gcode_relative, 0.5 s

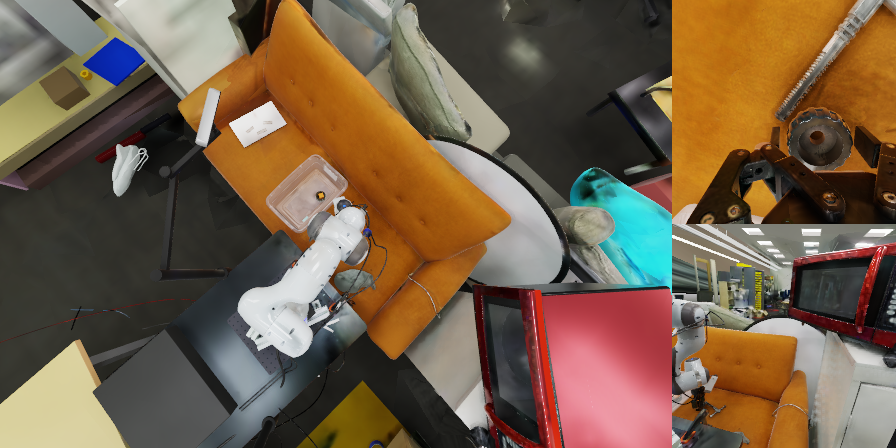R 462 178 8, 0 0 -100, -94 -35 0, 73. Camera 242 -9 1575, 11 12 -99, 75 -67 0

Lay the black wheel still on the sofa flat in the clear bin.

G91 G1 X-0.1 Y0.1 Z1.3 A0.2 B-0.3 C0.0 S22.6
